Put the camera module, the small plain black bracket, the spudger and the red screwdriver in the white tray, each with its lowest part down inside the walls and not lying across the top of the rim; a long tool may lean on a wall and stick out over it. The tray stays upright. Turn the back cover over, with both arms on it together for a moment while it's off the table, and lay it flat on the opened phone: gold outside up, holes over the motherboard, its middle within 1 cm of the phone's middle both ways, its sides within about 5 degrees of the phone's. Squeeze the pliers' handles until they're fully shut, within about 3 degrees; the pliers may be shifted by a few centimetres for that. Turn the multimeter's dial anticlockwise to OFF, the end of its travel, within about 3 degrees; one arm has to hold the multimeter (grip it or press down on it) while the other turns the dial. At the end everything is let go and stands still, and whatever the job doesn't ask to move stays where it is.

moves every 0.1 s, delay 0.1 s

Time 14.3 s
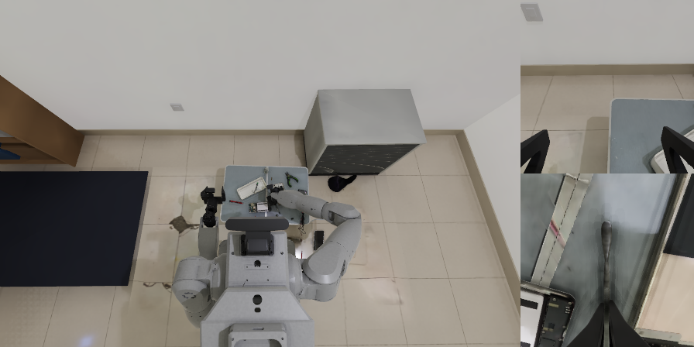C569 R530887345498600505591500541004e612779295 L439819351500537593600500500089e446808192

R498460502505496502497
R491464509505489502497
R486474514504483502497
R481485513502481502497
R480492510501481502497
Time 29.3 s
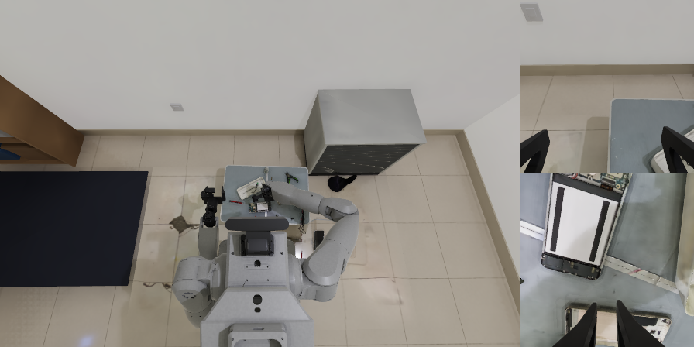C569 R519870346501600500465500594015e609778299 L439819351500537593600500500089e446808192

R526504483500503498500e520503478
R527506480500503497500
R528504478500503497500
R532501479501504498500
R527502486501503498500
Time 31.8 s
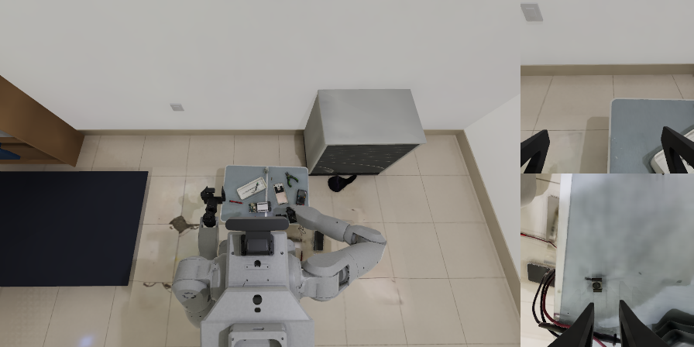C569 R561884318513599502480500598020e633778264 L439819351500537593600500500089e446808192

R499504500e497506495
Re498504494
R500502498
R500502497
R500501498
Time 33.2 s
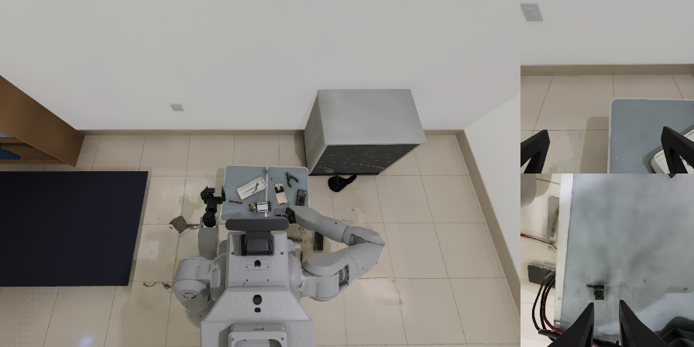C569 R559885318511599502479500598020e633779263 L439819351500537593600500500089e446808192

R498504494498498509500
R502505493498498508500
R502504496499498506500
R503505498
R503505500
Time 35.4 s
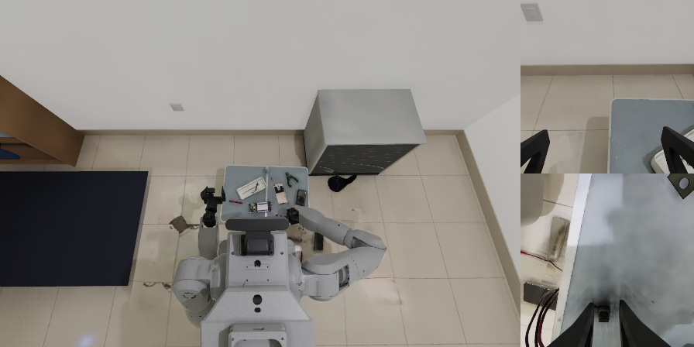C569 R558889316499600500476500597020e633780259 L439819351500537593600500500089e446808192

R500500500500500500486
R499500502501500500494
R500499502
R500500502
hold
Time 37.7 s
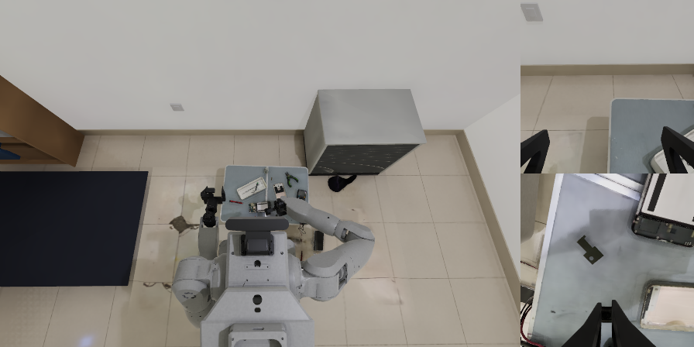C569 R535872328498600499469500595008e622786272 L439819351500537593600500500089e446808192

R468497522500497500500
R472496516e477513511
R473496515501498501500e476514509
R471499514500498500500
R466501514499497500500
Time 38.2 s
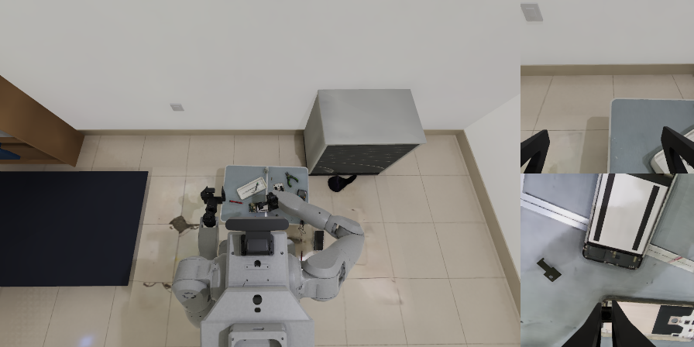C569 R524871337500600500466500594008e612790279 L439819351500537593600500500089e446808192

R471499511500497501500
R472495517501497501500
R473496519500497500500
R468497523500497500500
R472496515e474508511
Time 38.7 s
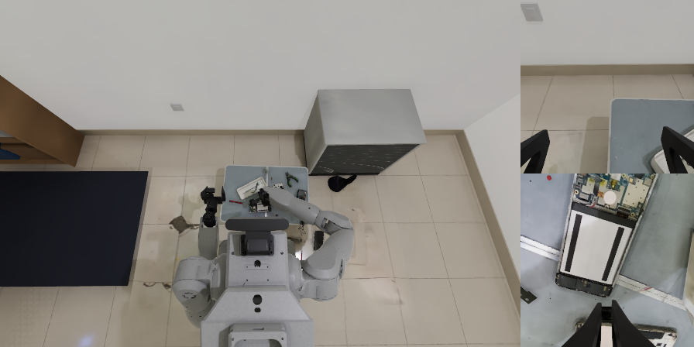C569 R511872344500600500462500593008e600793286 L439819351500537593600500500089e446808192

R472496513500497500500e473508509
R470498513
R466500518500497500500
R472497513500497501500
R473495516501497501500
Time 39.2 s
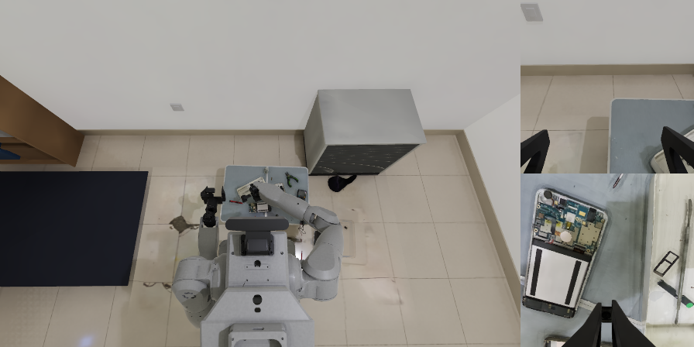C569 R497871350500600500458500591008e586796292 L439819351500537593600500500089e446808192

R472497517500497500500
R468498521500497500500
R472495514
R475505512
R478516511500498500500
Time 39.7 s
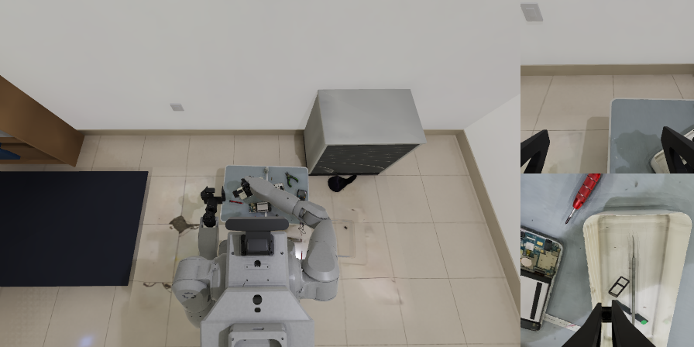C569 R484870358499600500454499589008e573796298 L439819351500537593600500500089e446808192

R486516510
R490516502
R494516501
R498518500
R500513497
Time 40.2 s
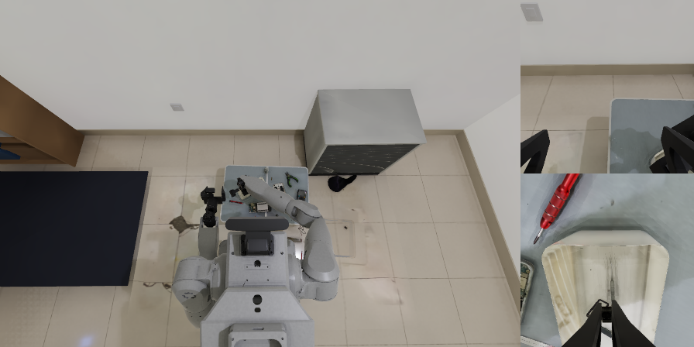C569 R481879361500600501454499589008e566796299 L439819351500537593600500500089e446808192

R499510498
R498509500
R498509500
R499508499
R499508498
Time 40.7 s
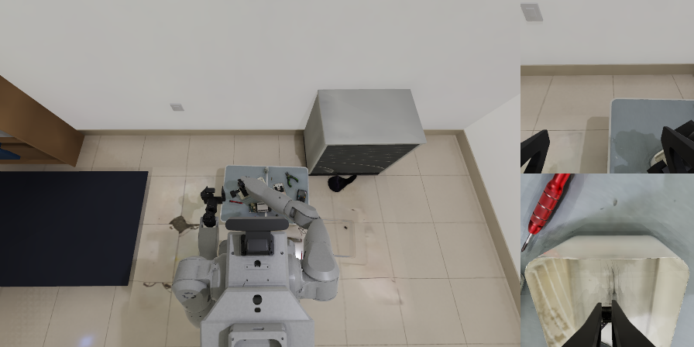C569 R481883361500600500454500589008e563797297 L439819351500537593600500500089e446808192

R499508499
R498508499
R498505500
R499502499500499500509
R499500499500499500509
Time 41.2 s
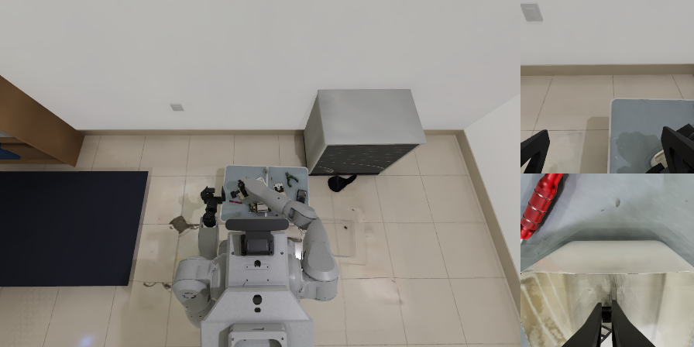C569 R481886361500600500454500589009e562798297 L439819351500537593600500500089e446808192

R499500500500499500507
hold
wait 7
R500489500
R500479500
R503466499
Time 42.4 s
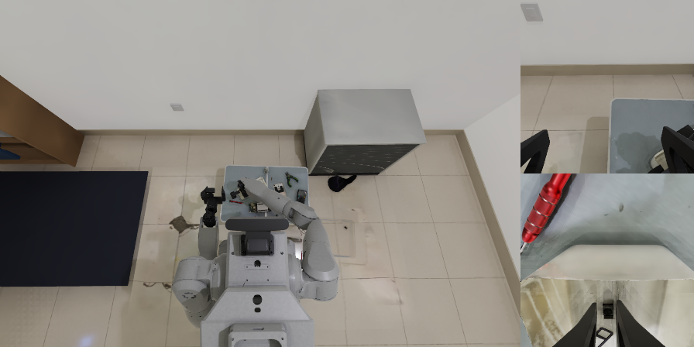C569 R480884359500600499452501588016e564797297 L439819351500537593600500500089e446808192

R507457502
R520468494501497500500
R530482487501494500500
R537492482500493499500
R539502477499492499507
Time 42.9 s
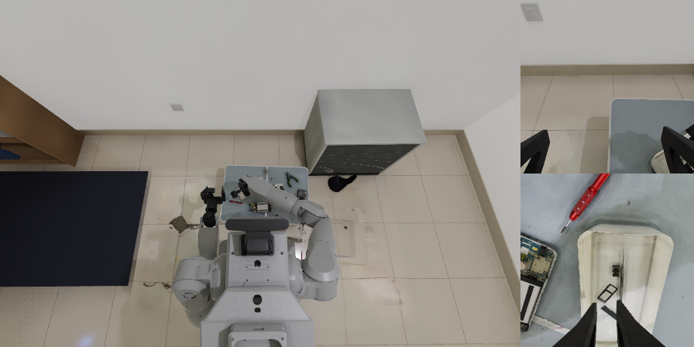C569 R486868356498600501446498584016e577794298 L439819351500537593600500500089e446808192

R538505476499492499507
R537505476500492499505
R525503484500495499500
R525502485500495500500
R527501482500493500500
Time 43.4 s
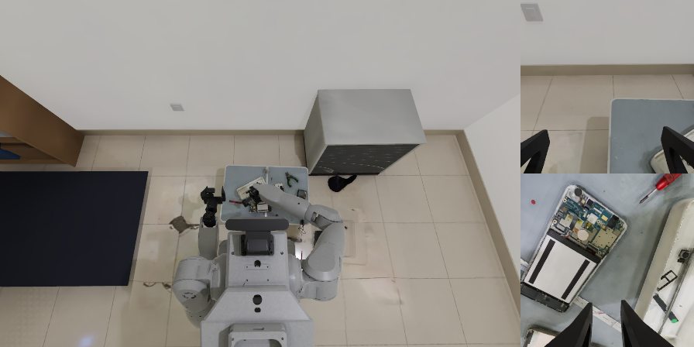C569 R500871346499600499437500577022e593793292 L439819351500537593600500500089e446808192

R534502478500492500500
R529504484500495499500
R528505484500495499507
R529503482500493500507
R531501478500492500505
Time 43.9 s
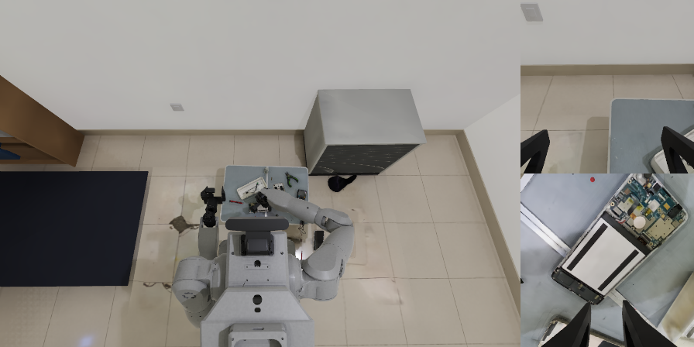C569 R512871337498600500427499568028e605790287 L439819351500537593600500500089e446808192

R528503484500495499500
R528503484500495499500
R528502482500493500500
R533502477500492500500e529489478
R528503483500495499500e521493482
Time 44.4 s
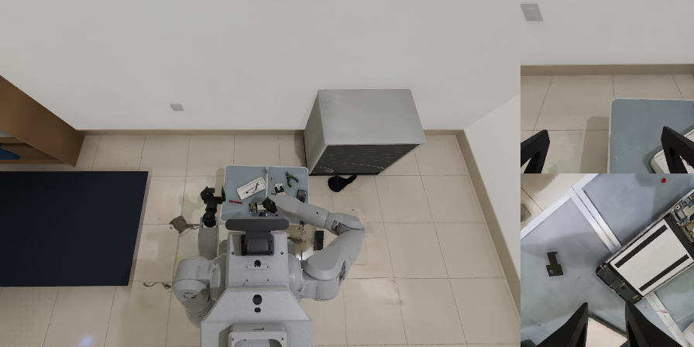C569 R525872328498600500419499558029e616786281 L439819351500537593600500500089e446808192

R522511484500497499506
R516514488500496500506
R515514491500496500500
R514511492
R510511497
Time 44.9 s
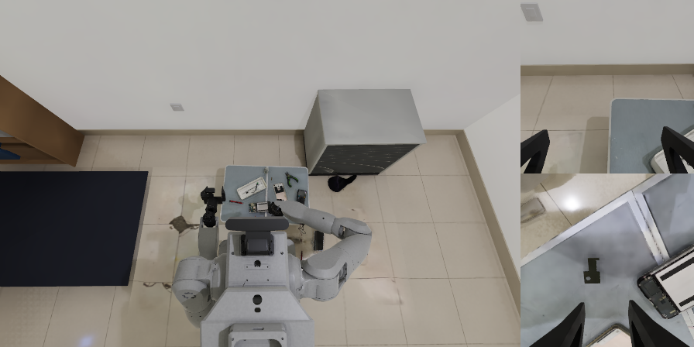C569 R532877323498600500416499554035e622784275 L439819351500537593600500500089e446808192

R505512498
R502512499
R500510499
R498508499
R499507500
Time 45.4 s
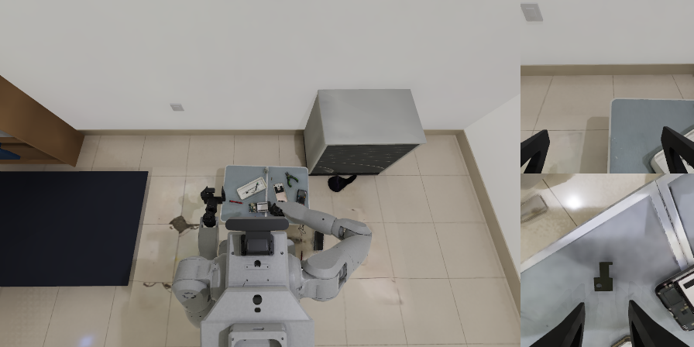C569 R534882322499600500416499554035e622785274 L439819351500537593600500500089e446808192

R501508500
R500507499
R500504499
R499502499
hold
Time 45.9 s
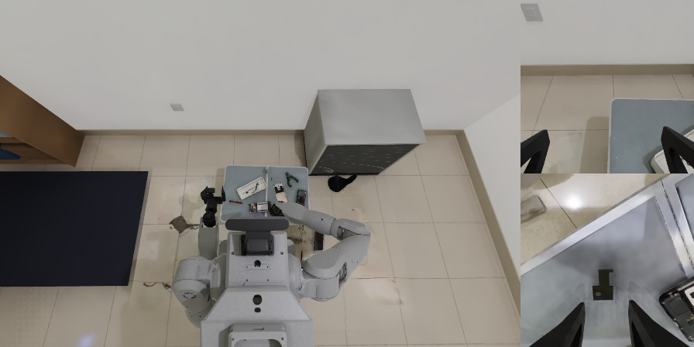C569 R534885322499600500416499554035e621786274 L439819351500537593600500500089e446808192

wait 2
R500501498500498500500
R501502496
R501505496501498500500
R501507497
R501506497
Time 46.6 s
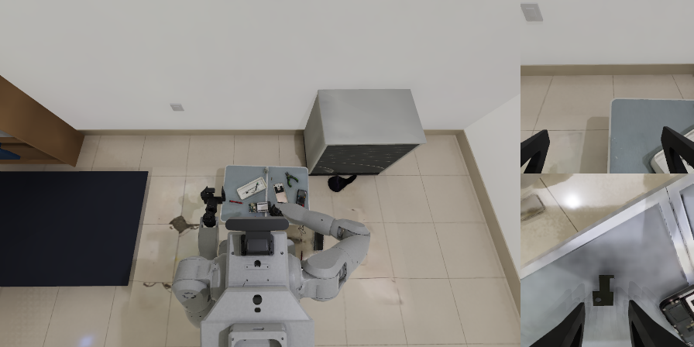C569 R533886321499600501414498551035e621786274 L439819351500537593600500500089e446808192

R502505498
R500505500
R500505501
R499505500
R499505499
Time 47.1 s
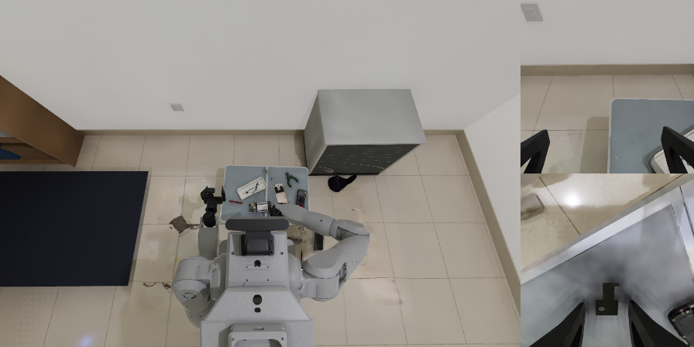C569 R534888321499600501414499552035e620786274 L439819351500537593600500500089e446808192

R500507499
R500500500
hold
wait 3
R500502500
hold
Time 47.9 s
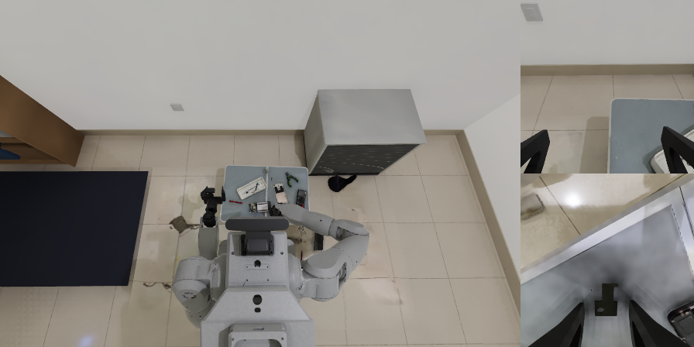C569 R534888321499600500414499551036e620787274 L439819351500537593600500500089e446808192

hold
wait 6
R500502500500500500477
R500502500500500500477
R498502501501500501487
R499505494
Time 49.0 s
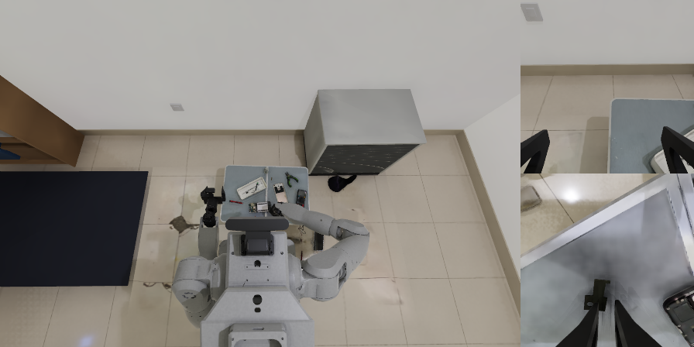C569 R533888324498600504414496551011e620786274 L439819351500537593600500500089e446808192

R503503491497500498500
R503503495
R502502496
R502502497
R502502497
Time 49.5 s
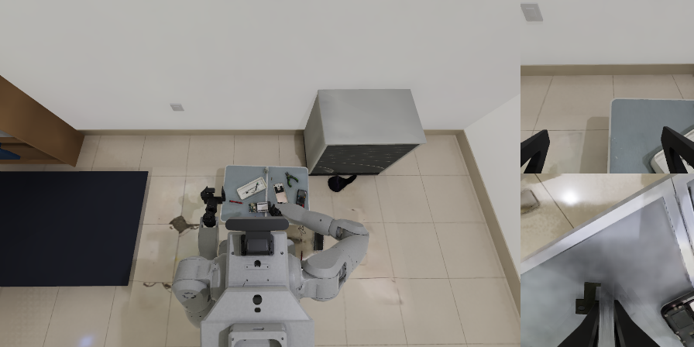C569 R533888323499600502414498551012e620786274 L439819351500537593600500500089e446808192

R502502497
R502502497
R502502497
R502502497
R502502497
R502502497
R502499497
R502496497
R503492497499502500506
R504487499500503500506
R508490500500506500518
R508493501500507501516
R508496502500508501509
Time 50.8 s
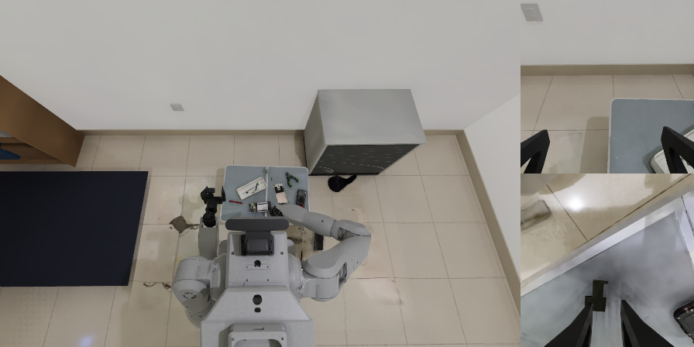C569 R536886319499600498417500556030e622786272 L439819351500537593600500500089e446808192

R506500502500505500500
R503503504
R500502506
R498499506
R498497506
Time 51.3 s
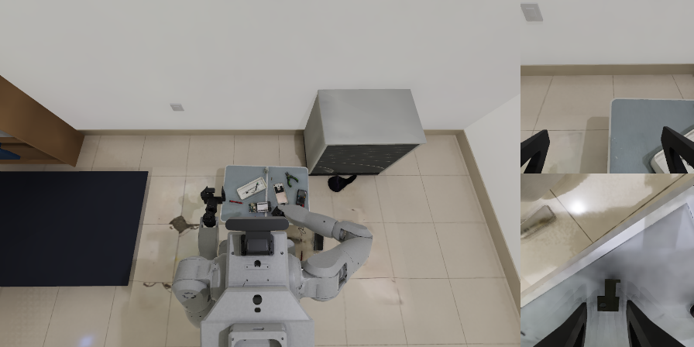C569 R537887318499600497420501559031e623785271 L439819351500537593600500500089e446808192

R498497506
R498497505
R498497505
R499498504
R500499503
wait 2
R500501499501501500500
R500502498
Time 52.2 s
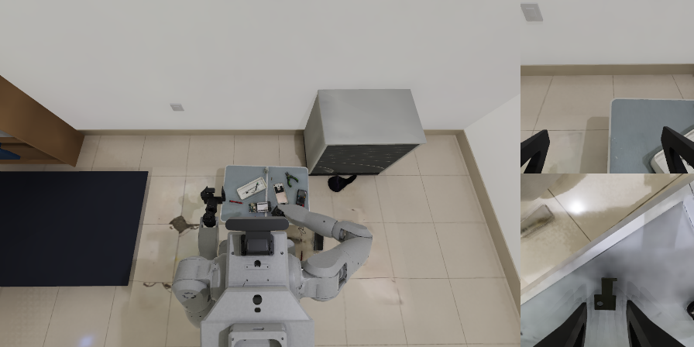C569 R537887319499600498420500560031e623786271 L439819351500537593600500500089e446808192

R501503498
R501504498
R500504498
R500504498
R500504499
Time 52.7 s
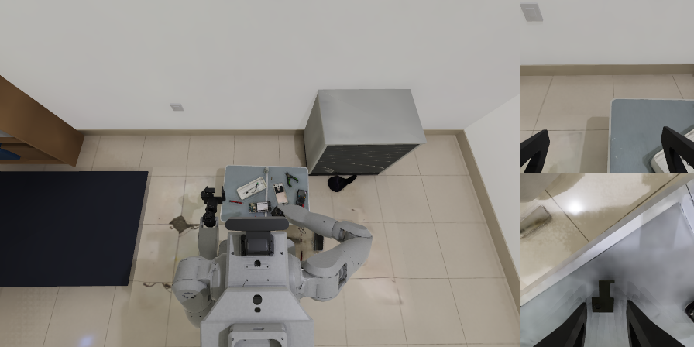C569 R536888319498600499420499560031e622786271 L439819351500537593600500500089e446808192

R501505499
R501505499
R501505498
R501505499
R500500500
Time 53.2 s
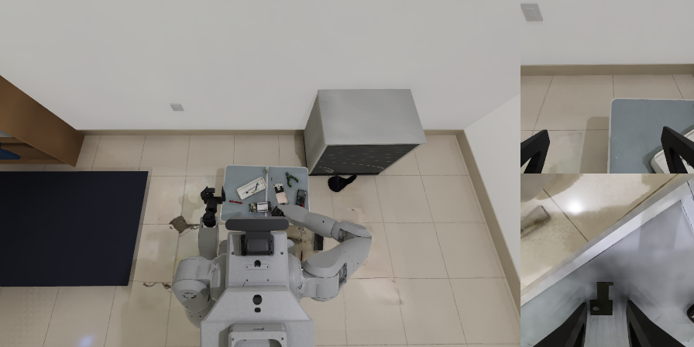C569 R536888319498600499420500561031e622786271 L439819351500537593600500500089e446808192

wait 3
R501502499
R500502500
R500502500500500500491
R500502500500500500491
R500502501500500500491
R498502502
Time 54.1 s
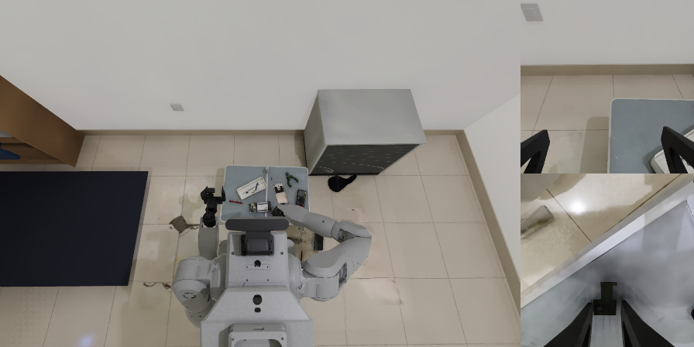C569 R537888319500600498421501561022e622786271 L439819351500537593600500500089e446808192

R498502502
R497502502
R497502502
R497502502
R497502502
R498502502
R497502502
R497502502
R497502502
R497502502
R497502502501500501495
R497502502501500501495
R497502503
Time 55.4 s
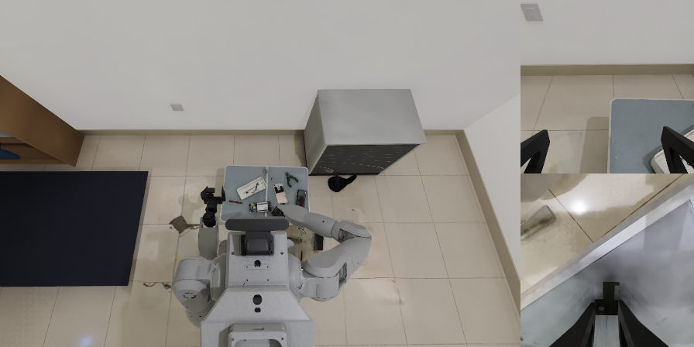C569 R538888318500600497421502561017e622786271 L439819351500537593600500500089e446808192

R496502503
R496502503
R497502503
R496502503
R496502503
R496502503
R496502503
R497503503
R496502503
R497502503
R496502503
R496502503
R496502503
R496502503
R496502503
R497502503
R496501503502500503500
R496499503503501504500
R497489502503501504500
R499481499
R500469502
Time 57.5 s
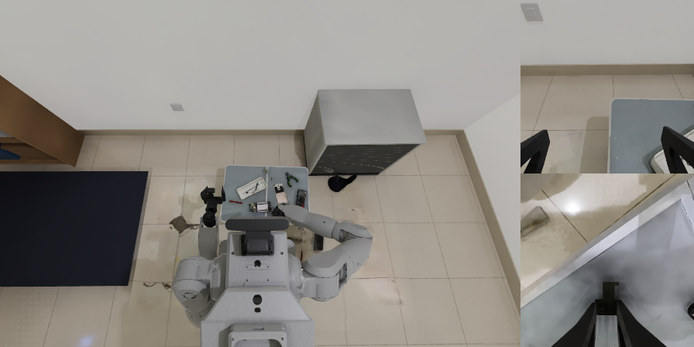C569 R536886318496600500421497561016e623785271 L439819351500537593600500500089e446808192

R500461506
R493468520500504499500
R487479531501507500500
R482488533500507500500
R478493531499507500500
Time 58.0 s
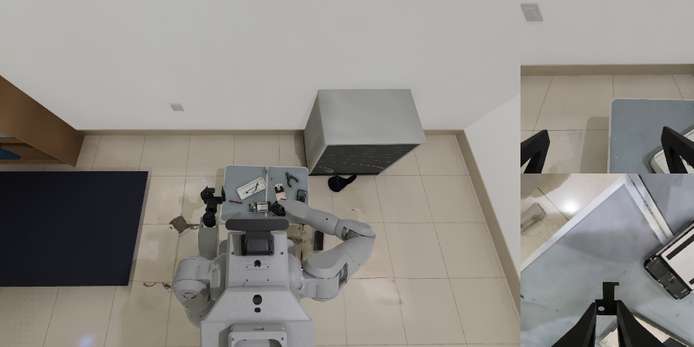C569 R532873327496600501425496566016e622784275 L439819351500537593600500500089e446808192

R478495532499507500500
R478496533500507500500
R486496521500504500500e482509509
R486497521500505500500e481509509
R485498524499506500500
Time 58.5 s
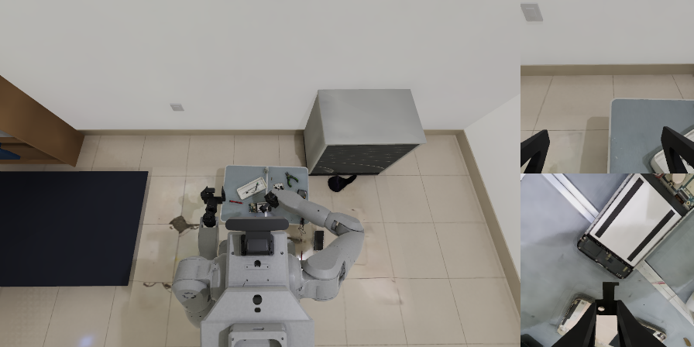C569 R523870342495600502432495573016e612788282 L439819351500537593600500500089e446808192

R482499529498507499500
R484497519499504500500
R483494523500505500500
R484495527500506500500
R481497532499507500500
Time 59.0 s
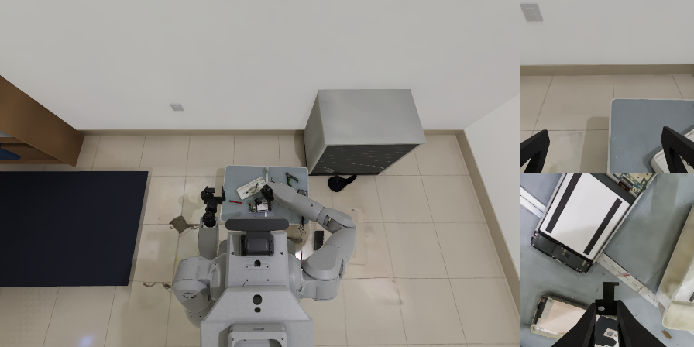C569 R518872353497600501440497580016e603791288 L439819351500537593600500500089e446808192

R483495522499504501500
R483495521499505500500
R484497525499506500500
R481498532499508500500
R483496520499504500500
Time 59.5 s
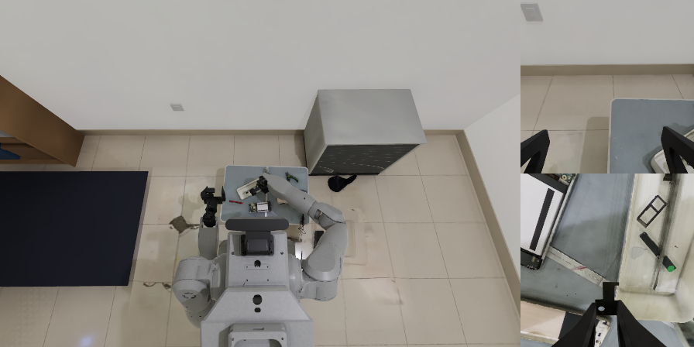C569 R510871366497600501448498585016e591792295 L439819351500537593600500500089e446808192

R484504519500503500500
R487514518500504500500
R492514514499504500500
R493515504
R496516500
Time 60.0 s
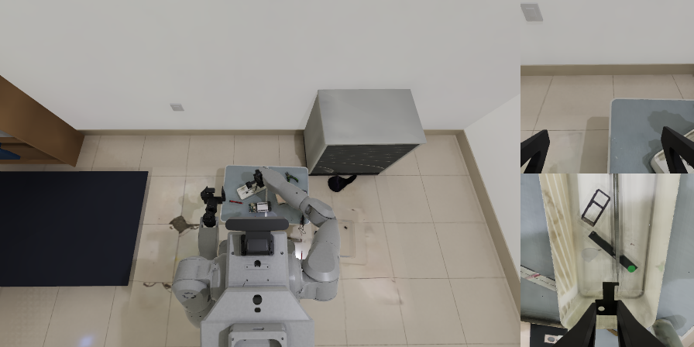C569 R505874374497600502453497588016e581793299 L439819351500537593600500500089e446808192

R498517499
R499512497
R499510497
R498509498
R498509498
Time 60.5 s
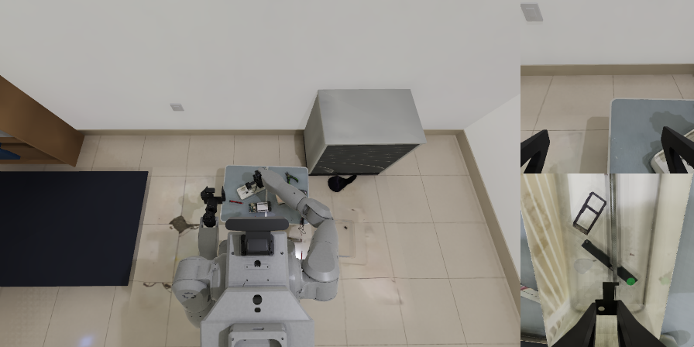C569 R505880375496600502453496588016e578794299 L439819351500537593600500500089e446808192

R499510497
R499510497
R499509497
R498508497
R498505497499500500508
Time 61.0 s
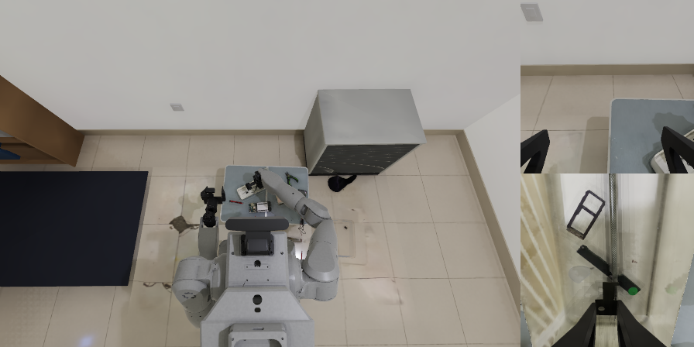C569 R505884375496600502453497588016e576794298 L439819351500537593600500500089e446808192

R498502497499500500508
R499501498499500500506
R499500498
R499500498
hold
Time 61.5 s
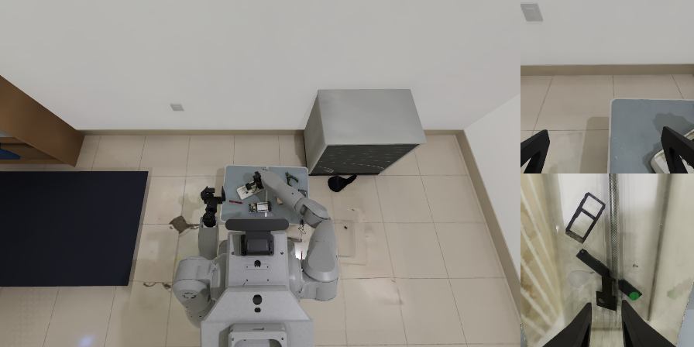C569 R504885375496600502453497588024e577794298 L439819351500537593600500500089e445808192

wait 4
R500490500499500502500 L502505500496503499500
R500480499497499504500 L503511499492506498500
R502469499496501506500 L505515499489509498500
R507464502496503508500 L502515501488510499500
R509472504497503506500 L501511502491508499500
R512483501498508507500 L502512502490508499500
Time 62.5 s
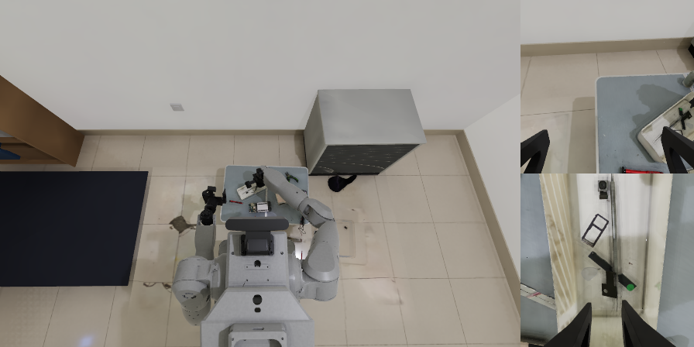C569 R503872374485599495455498589024e582794297 L442826349514553584599495486089e437809196

R511487498498513510500 L505517501487510498500
R514495493498516511500 L506521500484513497500
R519503492498517509500 L503519502485513498500
R519505492499518509500 L505519502486514499500
R517505492499517509500 L506519502487515500500e440491533
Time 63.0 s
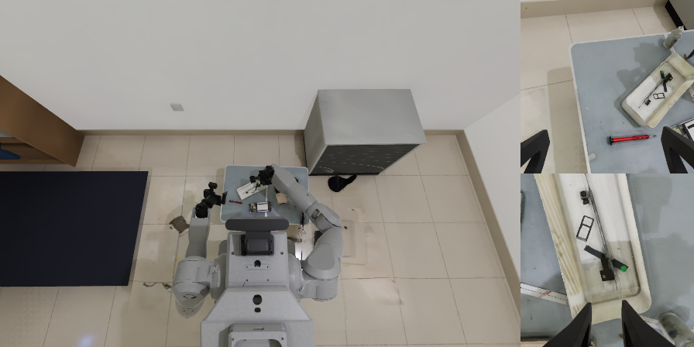C569 R508868374467594499481494598024e590796289 L445836349533570564594484469089e421809206

R516505491499517509500 L506519501488516502500e422481537
R515504493499517509500 L505521500488519503500e412472544
R515504493498517509500 L504525499488523505491e414468551
R516505492498518509500 L505528499488526506491e417464559
R516505492498518508505 L504529499490529507489e421461563
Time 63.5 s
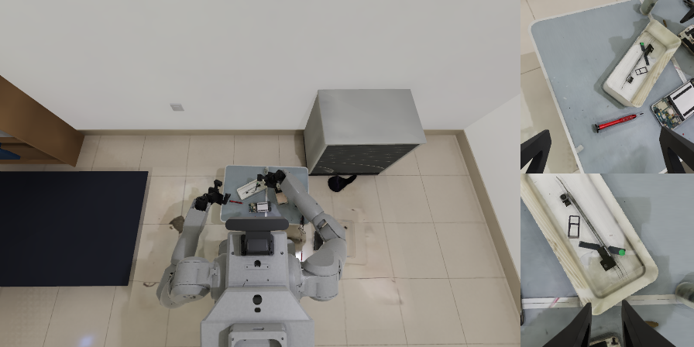C569 R515867373453588511513495599024e595802275 L451843348545577545585479452080e399803219

R515505491497518508505 L503528499492530508495e428459566
R514504491496518508508 L501527500495531509490e437458566
R514504492496518507505 L499525502497531510493e447460564
R513503492496518506509 L498522503500530511489e458464560
R510503491495518507507 L498519505503529511493e469469555
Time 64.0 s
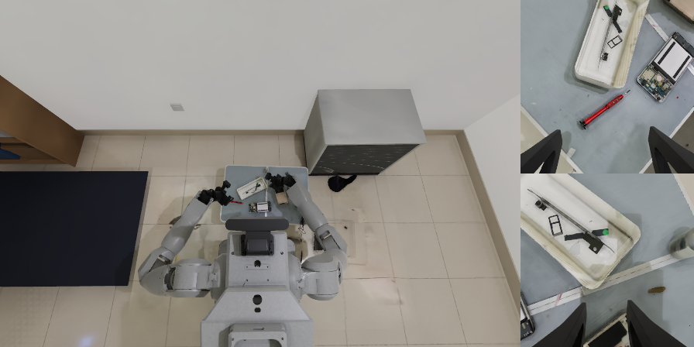C569 R523868371448582523544503590035e595806261 L457853346551583523565480426066e381794238

R510503491495518507512 L500518504504529510489e478474550
R511503492494518506509 L501517505505529509494e485479546
R511503492493518505515 L502515506505528509490e492484542
R510502493493518505511 L504513507505526508493e498489538
R510502493492518505517 L506511508505525507489e502492534
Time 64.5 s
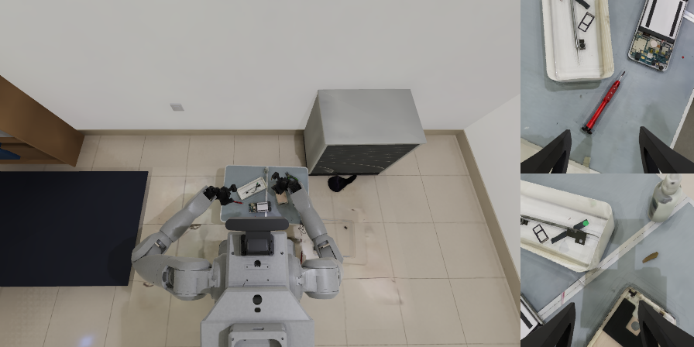C569 R530868370449580532569516570055e588811249 L461861344547588506532490406049e375786254

R510502492492517505512 L507509509505522506493
R510502493492517504517 L508508509505519505489
R510501494492518504512 L511508506505519505493
R509501494492518504517 L513511503504520504489
R508502494492518503512 L512511503503520504493
